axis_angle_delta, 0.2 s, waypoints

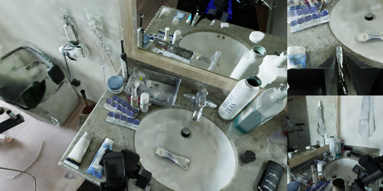R 276 114 18, 66 13 -74, -5 -98 -21, 22. Camera 153 1 755, 47 21 -86, 40 -92 0

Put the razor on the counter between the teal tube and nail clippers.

position: -0.8 -0.1 0.4; rotation: -0.27 0.84 0.48 0.7
